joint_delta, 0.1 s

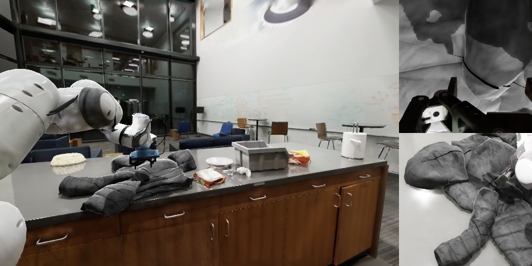R joints 31 51 -7 -69 23 144 -34, 762 399 92, 31 31 -90, -72 70 -1, 80. Camera 14 -335 421, 89 43 -13, 44 -90 0

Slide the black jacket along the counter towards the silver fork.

R505385491388497480488505
